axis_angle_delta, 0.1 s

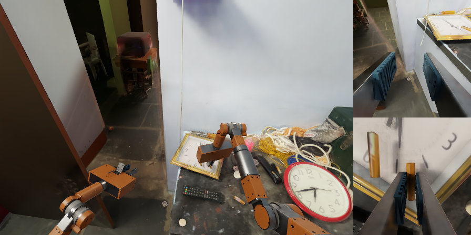R 617 -171 60, 18 5 -98, 26 -97 0, 9. L 530 209 126, 79 -40 -47, -45 -89 0, 33. Base. Camera 55 2 774, 80 0 -60, 0 -100 0

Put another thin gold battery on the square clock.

right position: -0.1 0.1 -0.2; rotation: 0.01 0.97 0.25 0.4; gripper: 3.2
left position: 0.0 0.0 0.0; rotation: -0.22 0.10 -0.97 0.1; gripper: 3.2
base: 0.0 0.0 0.0
